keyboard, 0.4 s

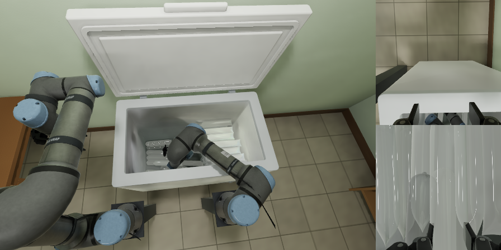R -76 1591 291, -21 89 -40, 1 41 91, 39. L -434 778 228, 0 100 0, -10 0 99, 64. Camera 1688, 5 92 39, 100 -5 0

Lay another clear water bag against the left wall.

R> x38 L> x1
